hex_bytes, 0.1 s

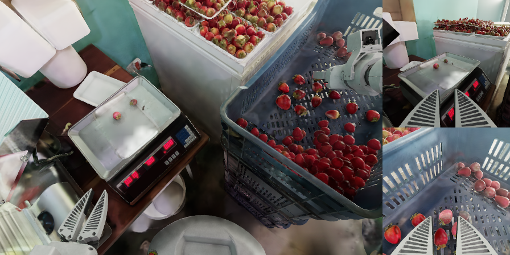R 362 583 430, 6 79 61, 100 -6 -2, 44. L -282 543 69, 7 41 91, 100 3 -9, 27. Camera 767, -8 91 41, 100 9 0

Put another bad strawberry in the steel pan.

81480A8777D47F78349FB800800800800800800C43
